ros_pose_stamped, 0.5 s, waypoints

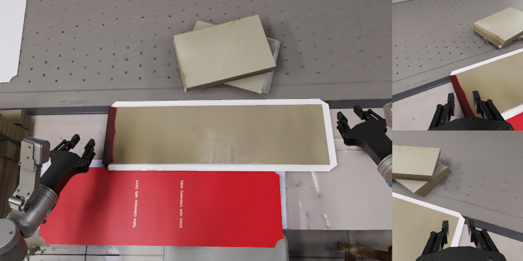R 424 -267 135, 84 30 -45, 36 -93 4, 31. L 368 311 129, 86 -28 -44, -29 -96 3, 31. Camera 154 -3 864, 31 8 -95, 2 -100 -8
right_pose: {position: {x: 0.4240, y: -0.2675, z: 0.1353}, orientation: {x: -0.836, y: -0.165, z: -0.517, w: 0.077}}
right_gripper: {position: 0.0311}
left_pose: {position: {x: 0.3679, y: 0.3114, z: 0.1286}, orientation: {x: 0.840, y: -0.119, z: 0.522, w: 0.090}}
left_gripper: {position: 0.0312}

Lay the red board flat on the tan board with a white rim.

right_pose: {position: {x: 0.2875, y: -0.2105, z: 0.1139}, orientation: {x: -0.817, y: -0.047, z: -0.538, w: 0.203}}
right_gripper: {position: 0.0305}
left_pose: {position: {x: 0.2638, y: 0.3146, z: 0.1109}, orientation: {x: 0.812, y: 0.031, z: 0.554, w: 0.180}}
left_gripper: {position: 0.0309}
